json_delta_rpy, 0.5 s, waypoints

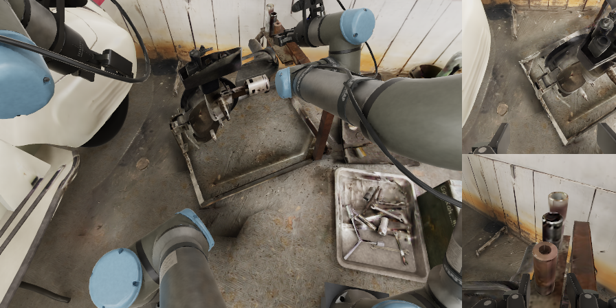R 792 -4 438, 65 56 -51, 65 -76 0, 41. L 372 346 603, 46 -1 -89, 3 -100 2, 88. Camera 33 4 944, 48 14 -87, 17 -98 -7

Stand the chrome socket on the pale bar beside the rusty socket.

{"right": {"position": {"x": -129.1, "y": -153.0, "z": 24.4}, "rotation": {"roll": -9.9, "pitch": 13.7, "yaw": -13.9}, "grip": 0.48}}
